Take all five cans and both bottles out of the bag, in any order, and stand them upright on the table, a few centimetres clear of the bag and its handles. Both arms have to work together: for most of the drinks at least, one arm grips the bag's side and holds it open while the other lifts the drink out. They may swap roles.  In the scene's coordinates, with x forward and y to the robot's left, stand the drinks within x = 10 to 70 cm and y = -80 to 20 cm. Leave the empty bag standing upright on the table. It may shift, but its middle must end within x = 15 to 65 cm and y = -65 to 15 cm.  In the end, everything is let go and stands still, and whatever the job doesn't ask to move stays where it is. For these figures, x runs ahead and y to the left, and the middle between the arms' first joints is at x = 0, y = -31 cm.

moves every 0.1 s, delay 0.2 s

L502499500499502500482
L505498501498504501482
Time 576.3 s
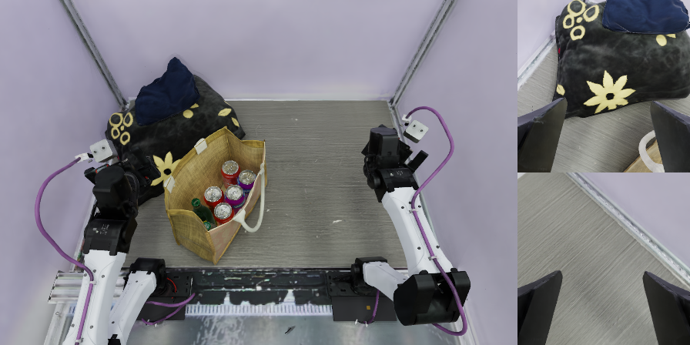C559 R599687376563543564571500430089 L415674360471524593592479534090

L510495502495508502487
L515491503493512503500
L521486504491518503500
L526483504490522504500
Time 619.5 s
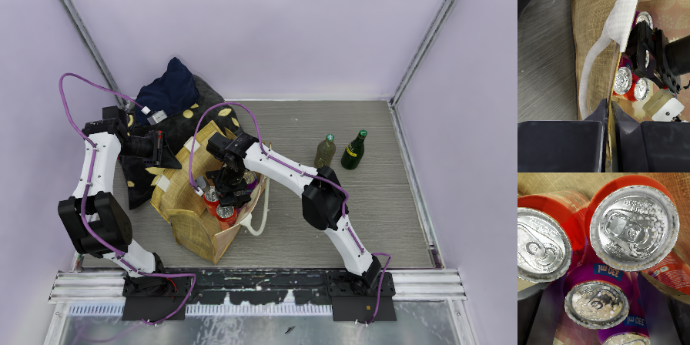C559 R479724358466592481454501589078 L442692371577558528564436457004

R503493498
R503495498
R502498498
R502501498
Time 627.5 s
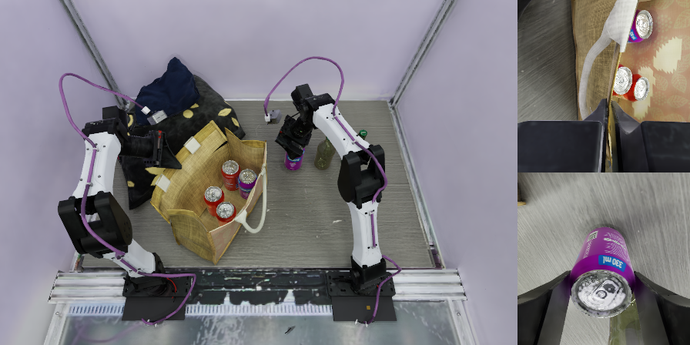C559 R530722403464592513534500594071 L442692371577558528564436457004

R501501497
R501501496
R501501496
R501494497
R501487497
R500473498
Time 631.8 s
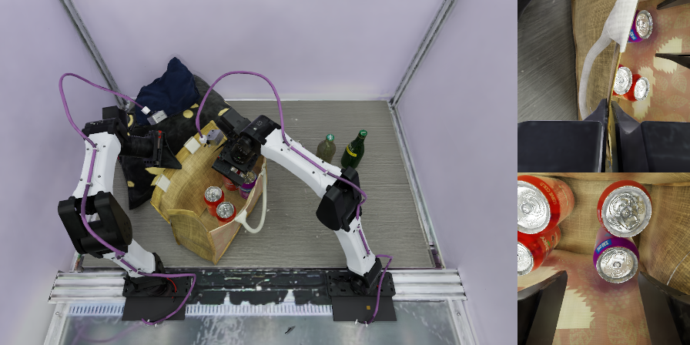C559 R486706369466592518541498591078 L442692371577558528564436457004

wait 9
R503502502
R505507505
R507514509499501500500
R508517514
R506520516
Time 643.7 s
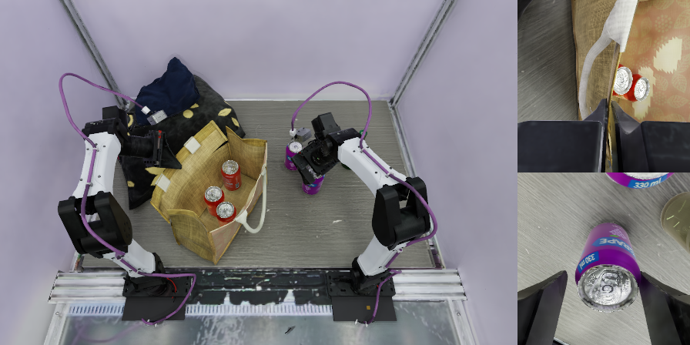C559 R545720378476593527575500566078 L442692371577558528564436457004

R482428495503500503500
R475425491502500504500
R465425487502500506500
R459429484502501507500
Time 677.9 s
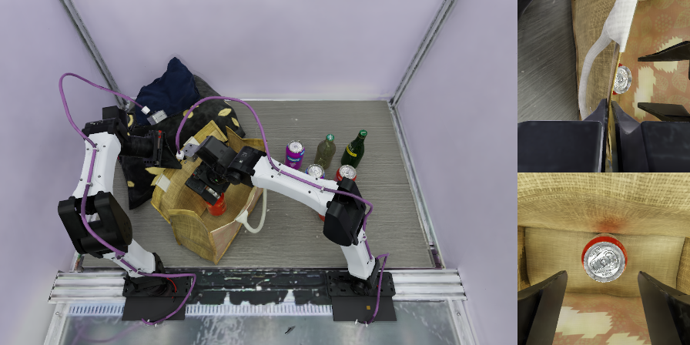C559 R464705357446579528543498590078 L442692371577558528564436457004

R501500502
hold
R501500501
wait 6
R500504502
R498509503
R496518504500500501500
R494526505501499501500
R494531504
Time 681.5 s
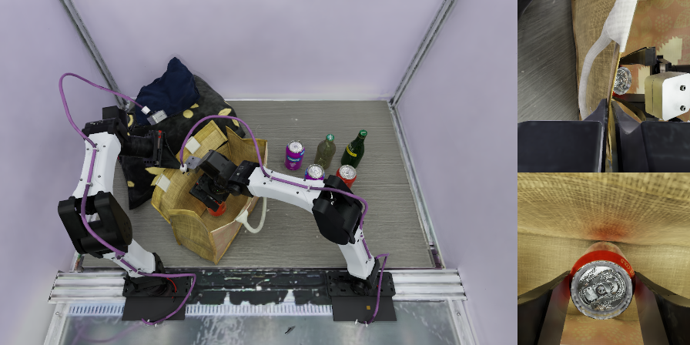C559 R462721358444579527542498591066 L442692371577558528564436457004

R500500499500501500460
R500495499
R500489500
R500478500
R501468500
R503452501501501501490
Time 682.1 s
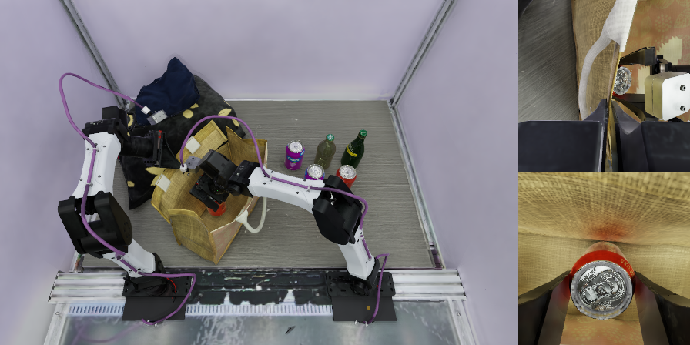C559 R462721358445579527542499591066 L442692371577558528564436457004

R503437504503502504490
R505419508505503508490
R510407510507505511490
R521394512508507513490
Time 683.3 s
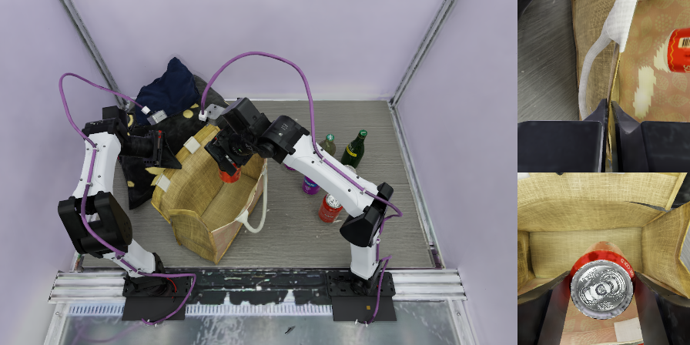C559 R480672364441571540554498584066 L442692371577558528564436457004

R580410501511515516490
R588425500510516514490
R591436498509516512490
R591455498507516509490
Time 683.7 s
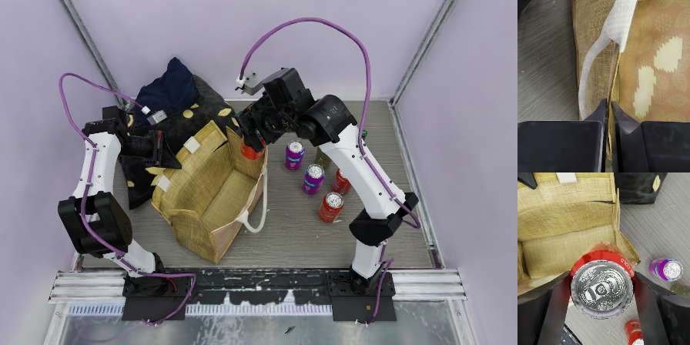C559 R500653371444564552567498574066 L442692371577558528563436457004

R588473498504515506490
R583493499502514503490
R578504500501512501490
R573512502501511499490 L501498499501500502497
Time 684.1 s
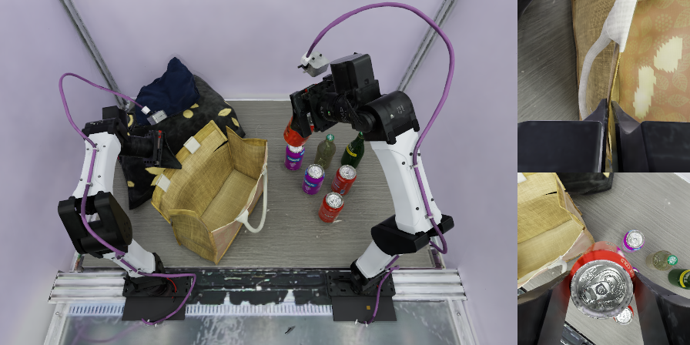C559 R530645374455562564582501557066 L442692371577558528563436457004

R568512503503510499490 L501497499503500505497
R565516505504509498490 L503494497506500511497
R562518507505508498490 L504491496510500516497
R559520510507507497490 L505489495515499523497
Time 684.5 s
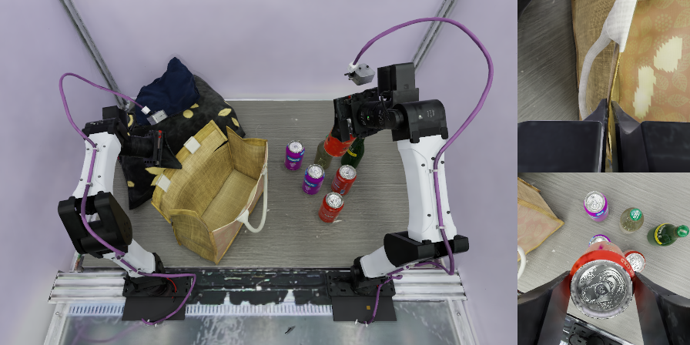C559 R558658375471572563592504538066 L443692371577558528564436457004

R557523513507507496490 L504491495517498527497
R553528514508506495490 L502495498518497530497
R551532516508506495490 L499498502519496531497
R545537517509506495490 L495500507518495528497
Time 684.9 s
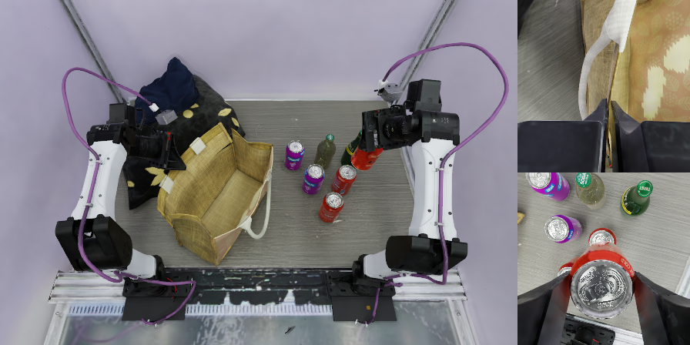C559 R579674375482579559597505523066 L448688367568566533571453448004

R540539518509506495490 L492501510517494525497
R529538520510504495490 L488500513514493520497
R522535521511504495490 L487500515513493516497
R516529522512503494490 L487500516510494512497
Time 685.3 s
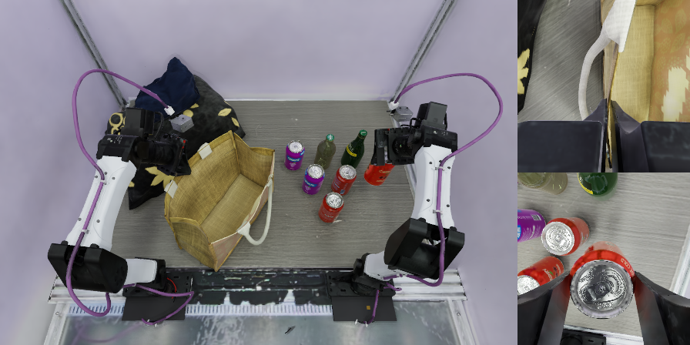C559 R594696375489584554599505512066 L451687363553575540578476442004

R513526521512502494490 L488499516510495510497
R512517521512502495490 L489498516509496508497
R511511520512502495490 L490497515509497507497
R510505520512502496490 L490497515509497506497
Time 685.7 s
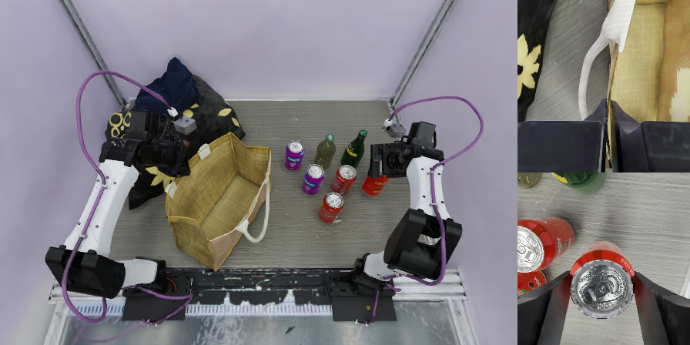C559 R596713376491584553599504510066 L451687363547577543580482443004

R509503518511501496490 L490497515509497506497
R508500517509501497490 L491497514508497506497
R507499516509501497490 L493498513507498505497
R506496515508501497490 L495498510505499503497
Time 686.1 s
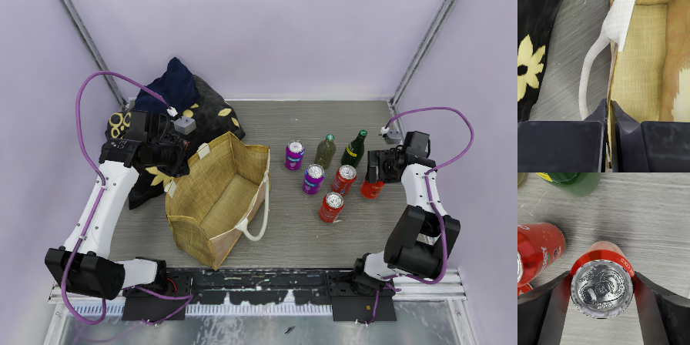C559 R597721377493583556600502510066 L450687364545577545582485444004

R505497513507501498490 L498499506503500502497
R504496509505501498490 L499499503
R503496507504501499490
R503496505503501499490
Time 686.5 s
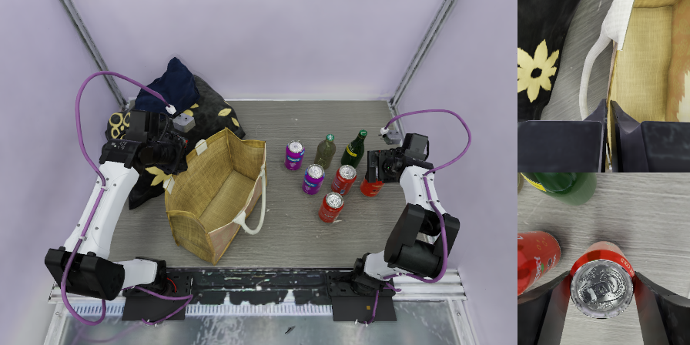C559 R598722379494580559600500510066 L448687367541576550583491445004

R503496504 L501500498
R502496504 L502500498
R502496504 L502500498
R502496504 L501500498
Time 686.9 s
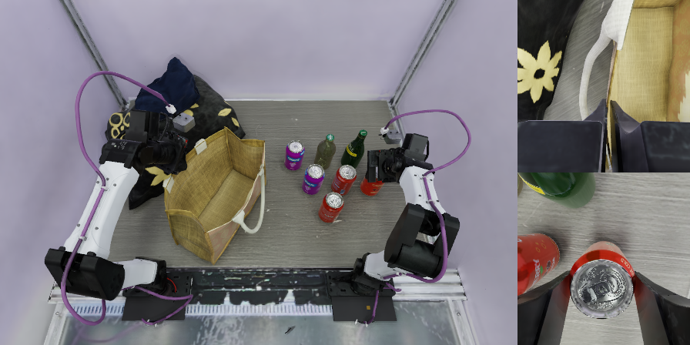C559 R598722380494580560600500510066 L448687367540576551583492445004

R502496503 L501500498
R502496503 L502500498
R502496503 L501500498
R502496502 L501500498
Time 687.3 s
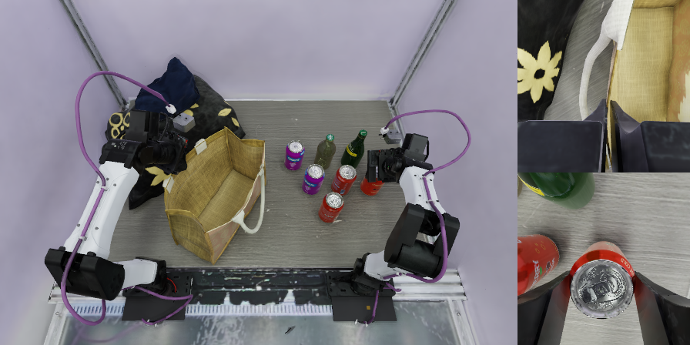C559 R598722380495579561600499509066 L448687367540576551583493445004

R501497502 L501500498
R501497502 L501500498
R501497502 L501500498
R500497502
R500497502
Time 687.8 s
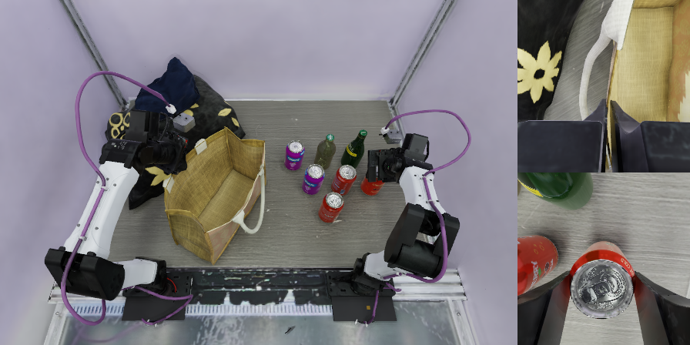C559 R599722380495579561600499509066 L448687367541576551583492445004

R500497502
R500497501
R500497501
R500498501
R500497501
R499498501
R499498501
R499498501
R499498501
R499498501501499500520 L500500500500500500540
R500498501501499500520 L500500500500500500540
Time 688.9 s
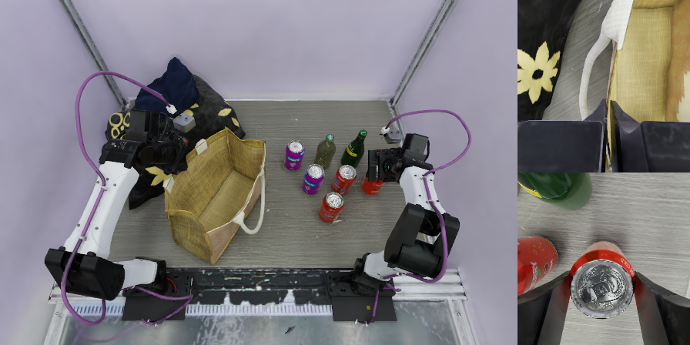C559 R599722380496579561600499508066 L448687367541576550583492444004

R500498501501499500519 L500500500500500500539
R499501498 L500499501500500500509
R498503495497500501500 L500499502500500500505
R499504495497500501500 L500499502
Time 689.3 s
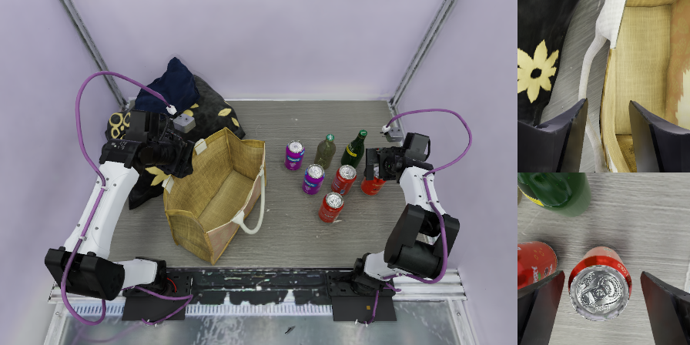C559 R599721382496577564600498509084 L448687366542576549583491444047

R499504495497500501500 L500499502
R499504495497500501500
R499498496497500501500 L500495500
R499492497 L499490499
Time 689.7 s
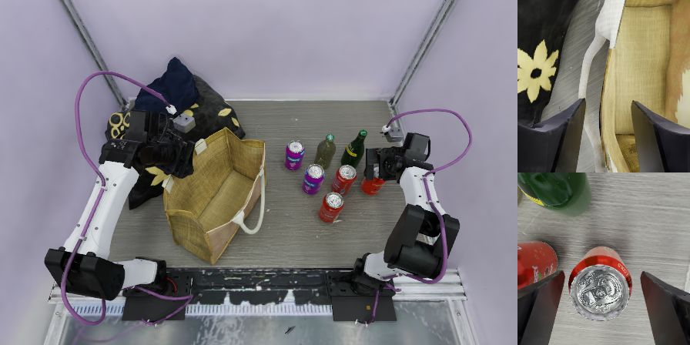C559 R599721382496577563600498509084 L448687366542576549583491444049

R499480499 L497481497
R499473499 L496476494
R498462495 L490470490499500500500
R497454492 L483466488499500499500
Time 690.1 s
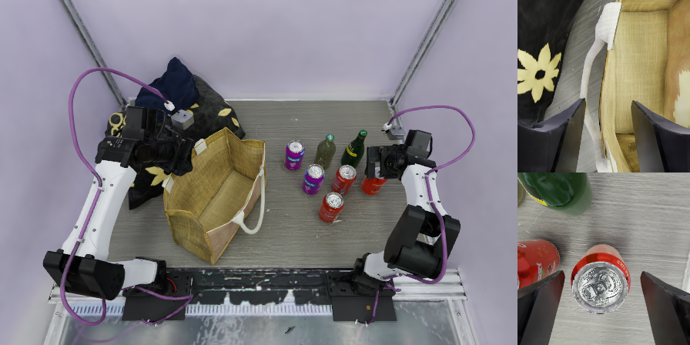C559 R599717382496578563600499509084 L448681367542575551582492444049

R495451485 L471468489500499498500
R493453479497500501500 L465472491501500497500
R492463473495500501500 L464485494501501497500
R491471470494500502500 L468493497501503496500
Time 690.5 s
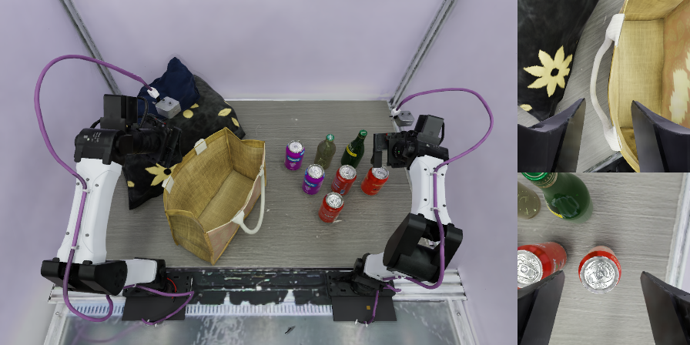C559 R600701382497576565600497509084 L442668365542571556583494445049

R491480473494500502500 L475500500501505496500
R493485476495500502500 L480501502501505496500
R494491481495499502500 L487501503501505497500
R496494485496499501500 L492500502501505497500
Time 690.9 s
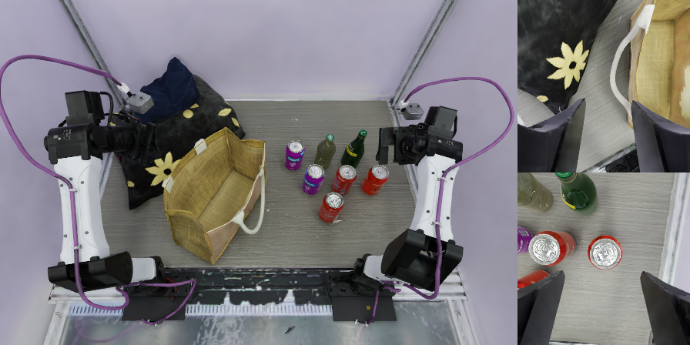C559 R598689376497576565600498508084 L430664365543568559584493447049

R497498490497499501500 L497500501501504497500
R497501494 L500501500500503498500
R498502496 L501502499
R499501498 L501503499
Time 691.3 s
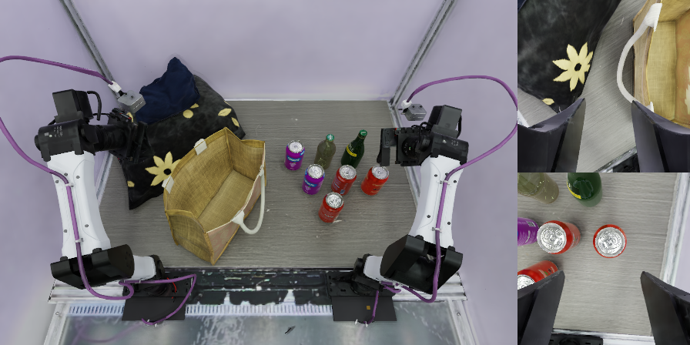C559 R597686373496578562600500508084 L427663366546566559583493444049

L501503499
L501503499
L500503500
L500503500
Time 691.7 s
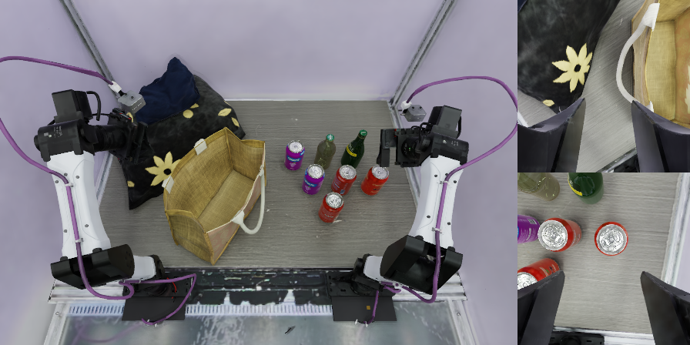C559 R596686372495579562600500508084 L427663366547566559582493443049

L499503500
hold
hold
hold
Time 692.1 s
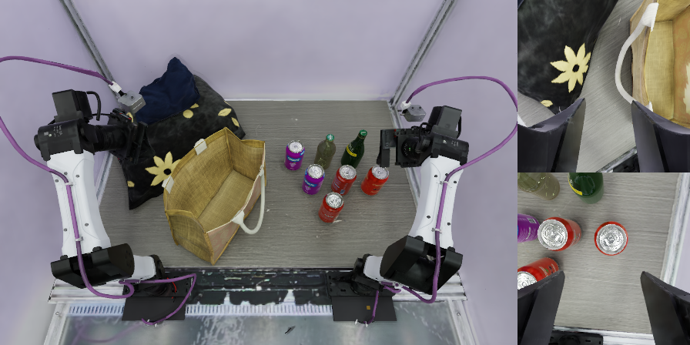C559 R596686372495579562600500509084 L427664366547566558582492443049

hold
hold
hold
hold
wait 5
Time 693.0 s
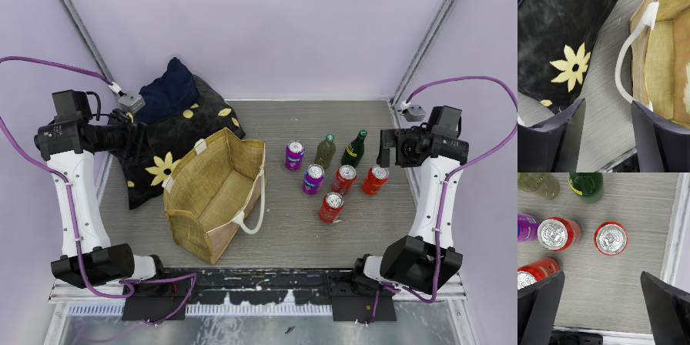C559 R596686372495579562600499509084 L427664366547566558582492443049

hold
hold
hold
hold
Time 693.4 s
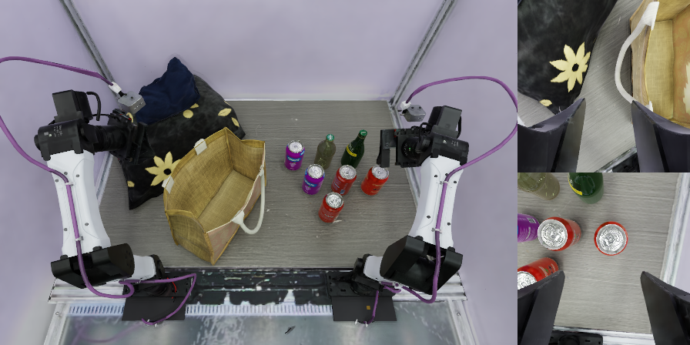C559 R596686372495579562600499509084 L427664366547566558582492443049

done
